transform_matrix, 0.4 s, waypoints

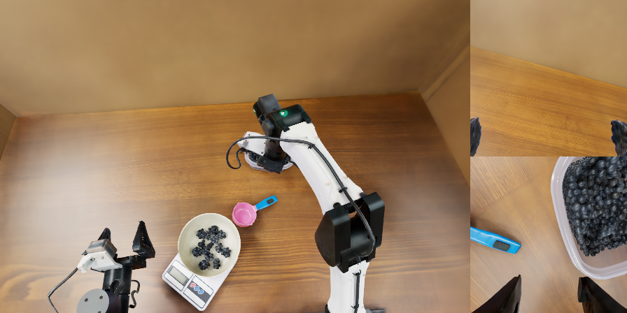R 421 -128 150, 11 -2 -99, 88 -46 11, 36. L 246 259 195, 100 3 -8, 5 -97 25, 88. Camera 71 -4 865, 47 -2 -88, -7 -100 -1
right matrix: 0.456 0.883 0.111 0.421 0.889 -0.457 -0.021 -0.128 0.032 0.108 -0.994 0.150; gripper: 0.036
left matrix: 0.071 0.052 0.996 0.246 0.251 -0.967 0.033 0.259 0.965 0.248 -0.082 0.195; gripper: 0.088

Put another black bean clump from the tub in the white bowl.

right matrix: 0.146 0.983 0.110 0.474 0.989 -0.144 -0.025 -0.175 -0.008 0.113 -0.994 0.119; gripper: 0.037
left matrix: 0.070 0.050 0.996 0.246 0.251 -0.967 0.031 0.259 0.965 0.248 -0.080 0.195
